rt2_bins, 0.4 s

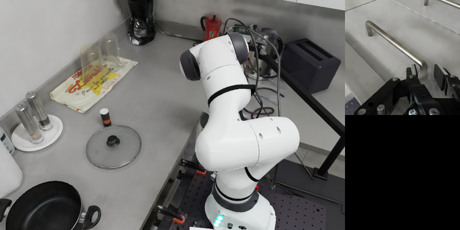R 3 -532 -88, -60 -51 -62, 71 1 -70, 32. Camera -7 456 984, 29 -64 -71, -91 -41 0

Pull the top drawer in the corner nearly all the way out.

0 124 129 125 130 128 126 162
